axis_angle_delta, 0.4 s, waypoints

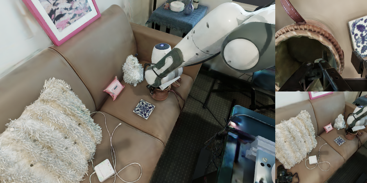R 587 -294 87, 0 1 -100, 38 93 1, 48. Camera 405 269 862, 29 -52 -80, -88 -48 0

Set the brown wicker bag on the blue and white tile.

position: -0.1 -0.2 0.0; rotation: -0.60 -0.36 0.71 0.8; gripper: 0.8
